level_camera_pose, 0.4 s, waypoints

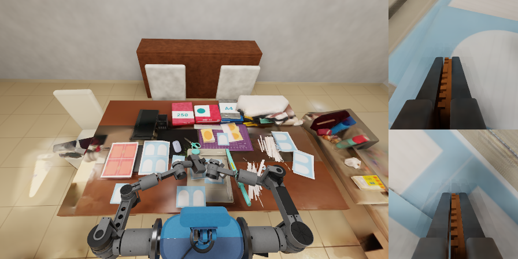R 209 1099 500, 25 94 22, 68 0 -73, 0. L 118 1095 564, 71 61 35, 44 0 -90, 0. Camera 1156, 2 78 63, 100 -3 0
R552775375525594522568500427000 L530774391571561535544500410000

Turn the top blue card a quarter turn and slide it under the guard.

R551775374524595522568500427000 L530774391571562535544500410000
